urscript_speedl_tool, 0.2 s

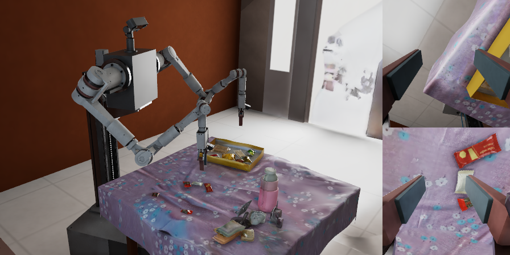R 60 795 1624, 4 100 1, -26 2 -96, 52. L 306 742 2115, 0 100 1, -12 1 -99, 67. Camera 884, 0 34 94, 100 0 0

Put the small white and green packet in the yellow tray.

speedl(in_tool([-0.075, 0.121, 0.012, -0.07, -0.12, 0.32]), a=5) # right
rq_move(84) # right
speedl(in_tool([0.000, 0.000, 0.000, 0.00, 0.00, 0.00]), a=5) # left
rq_move(34) # left
